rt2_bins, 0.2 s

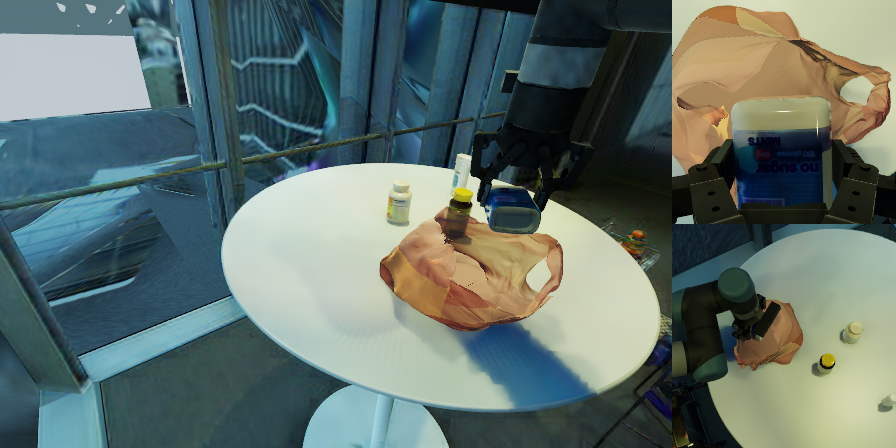R 488 25 199, 5 -3 -100, -84 -54 -2, 57. Camera 307 477 393, 68 -53 -50, -61 -80 2

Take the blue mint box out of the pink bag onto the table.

0 163 128 138 132 124 195 205
